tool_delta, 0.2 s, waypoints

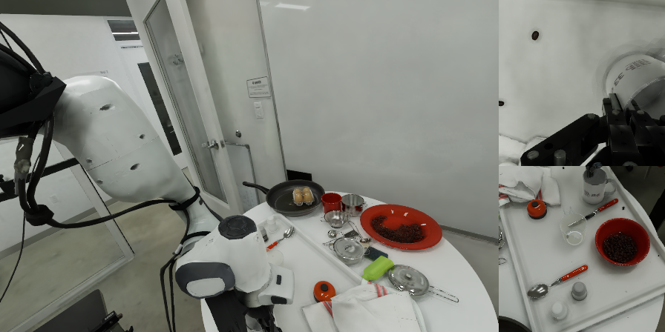R -78 581 300, 0 100 -2, -52 1 85, 6. Camera 666, -8 39 92, 98 21 0

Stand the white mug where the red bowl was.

R503503498498499500494
